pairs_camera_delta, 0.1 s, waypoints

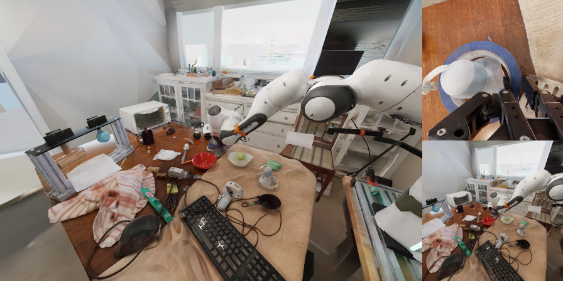R 66 28 1015, 14 51 85, 67 58 -46, 23. Camera 599, 0 -86 -50

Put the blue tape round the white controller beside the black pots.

position x=+4 y=-30 z=-67 rotation rx=-0.3 ry=+0.5 rz=-0.2 grip=+1
